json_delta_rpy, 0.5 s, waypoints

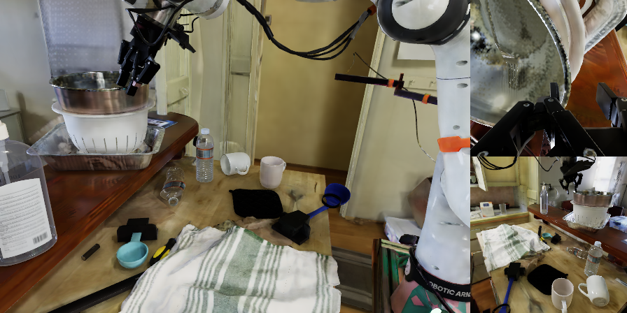R 747 41 390, 39 21 -90, -88 36 -30, 41. Camera 218 630 539, 34 -85 -39, -92 -39 5

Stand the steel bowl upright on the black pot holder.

{"arm": {"position": {"x": 18.2, "y": 1.0, "z": -18.1}, "rotation": {"roll": 0.1, "pitch": -1.3, "yaw": -1.6}, "grip": 0.48}}
